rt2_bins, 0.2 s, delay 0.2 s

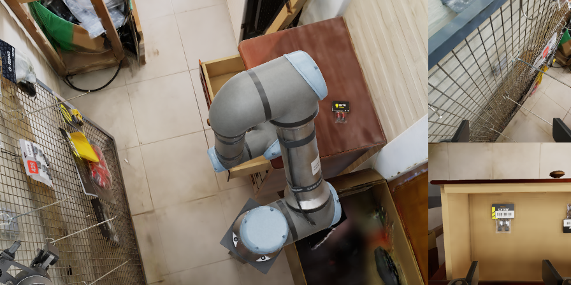R 206 -522 42, 0 0 -100, 74 -67 0, 69. L 374 143 613, 48 -2 -88, -2 -100 1, 87. Camera 42 -67 1764, 14 -20 -97, -83 -56 0

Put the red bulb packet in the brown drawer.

0 128 127 128 128 128 127 53 128 128 128 128 128 128 1
